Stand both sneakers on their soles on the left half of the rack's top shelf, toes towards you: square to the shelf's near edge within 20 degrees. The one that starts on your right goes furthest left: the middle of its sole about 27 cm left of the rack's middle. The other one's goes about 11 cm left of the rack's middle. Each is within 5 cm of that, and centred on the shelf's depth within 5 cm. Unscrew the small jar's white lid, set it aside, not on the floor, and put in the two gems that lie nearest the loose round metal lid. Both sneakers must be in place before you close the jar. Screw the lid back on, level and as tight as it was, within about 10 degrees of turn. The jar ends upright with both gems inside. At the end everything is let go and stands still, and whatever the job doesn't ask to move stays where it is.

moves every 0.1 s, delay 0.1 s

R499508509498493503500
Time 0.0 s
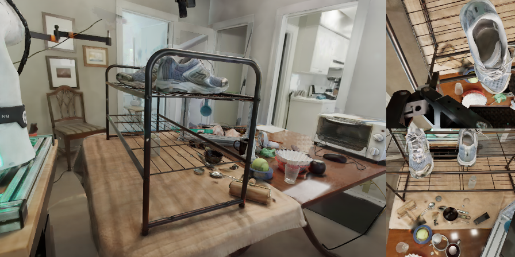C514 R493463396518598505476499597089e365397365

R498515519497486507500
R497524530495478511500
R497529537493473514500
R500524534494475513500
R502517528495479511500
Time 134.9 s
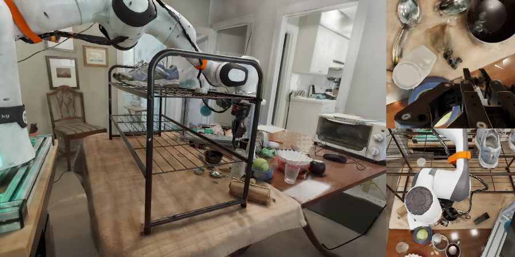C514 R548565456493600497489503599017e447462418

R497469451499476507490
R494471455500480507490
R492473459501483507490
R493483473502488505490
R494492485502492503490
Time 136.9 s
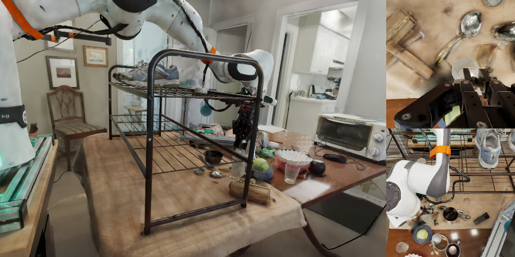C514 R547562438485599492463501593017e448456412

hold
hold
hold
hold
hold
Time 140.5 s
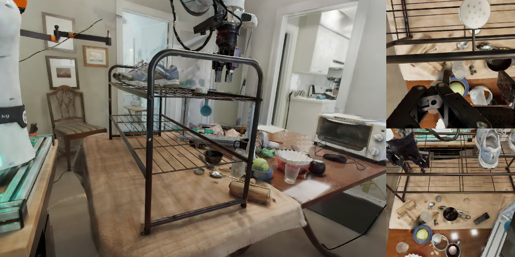C514 R519502427499600497463502593065e411405395

R455498483502503498500
R474507490501503497500
R492506496499502496500
R503503499497502496500
R508498500497502495500
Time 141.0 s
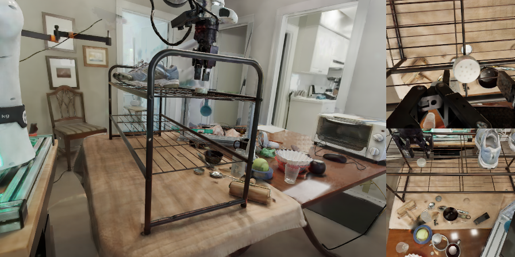C514 R505504423497600502463497593065e401399383

R511495500497503495500
R511493499497503495500
R511493499497503495500
R509493500497502497500
R507495500498501498500
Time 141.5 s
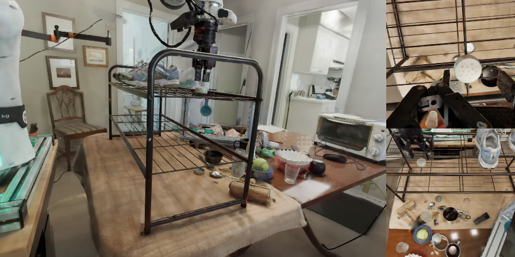C514 R506504423500600500465500594065e401398382

R505497500
R504498499
R503500499
R502501500
R501501500
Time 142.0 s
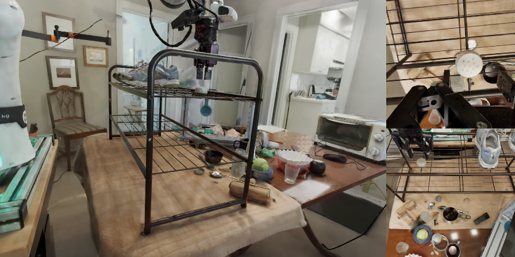C514 R508503423501600500465501594065e401398382

hold
hold
hold
hold
hold
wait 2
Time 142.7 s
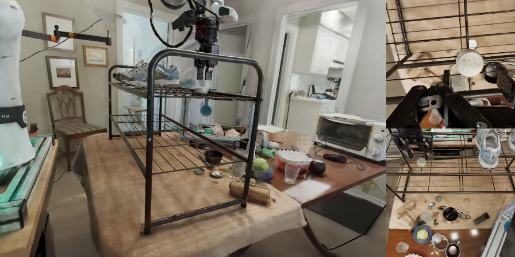C514 R508503423501600499465501594065e401399383

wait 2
R496507500
R493514500
R493519500
R494522500
R497522501
R499521503
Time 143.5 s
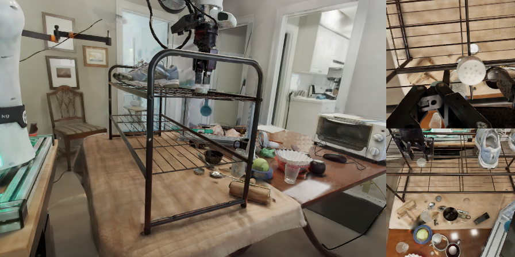C514 R506508422500600497465503594065e402399384

R500515503503499498500
R500510504503499498500
R500506504503499499500
R500504505504499499500
R500504505504499499500
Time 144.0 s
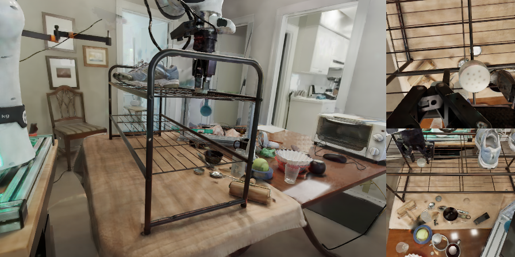C514 R506511422500600496465504594065e403399386

R500504505504499499500
R499503503503499499500
R499502502
hold
hold
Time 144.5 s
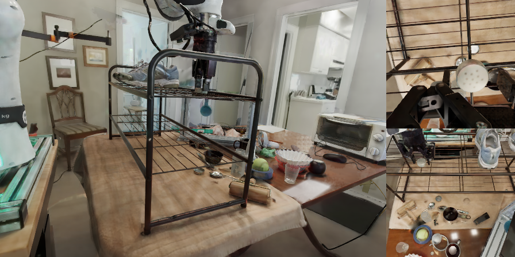C514 R507512423501600499464502593065e403399385

hold
R499498499
R499499499
R499499499
hold
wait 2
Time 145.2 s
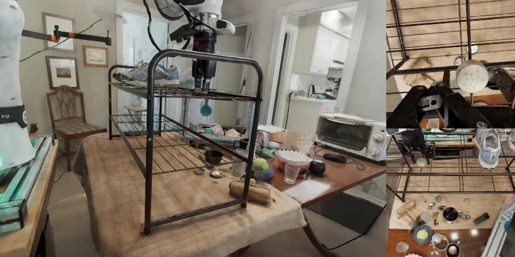C514 R506512423501600499464501593065e402399385

hold
hold
hold
hold
R500500500500500500460
R500500500500500500460
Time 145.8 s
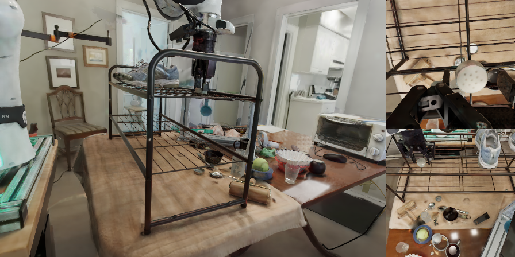C514 R506512423501600500464501593062e402399385

R500500500500500500460
R500500500500500500460
R500500500500500500460
R500500500500500500460
R500500500500500500460
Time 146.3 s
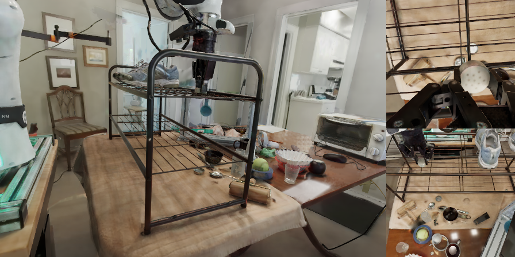C514 R506512423501600500464501593040e402399385

R500500500500500500460
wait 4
R500488500
R500477500
R518470506494498496490
R535467510488496492490
R555476516480495488490
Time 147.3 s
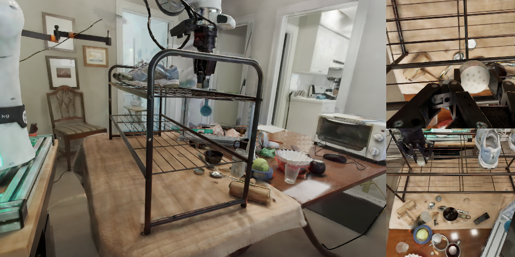C514 R510505424506600499461503592040e403400386

R569487521474496487490
R574515522473496490490
R575537523473497493490
R569558520478498497490
R563569517483499501490
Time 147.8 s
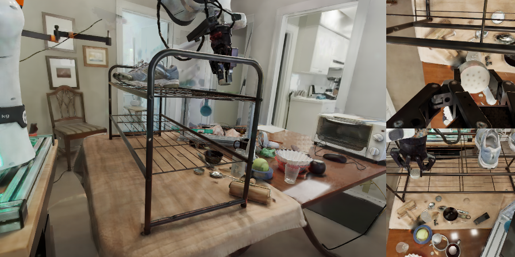C514 R533511433519595476455530584040e416411402

R556574514492500506490
R550576515501501510490
R542572514510502513490
R534568515515502515490
R525558514517502515490
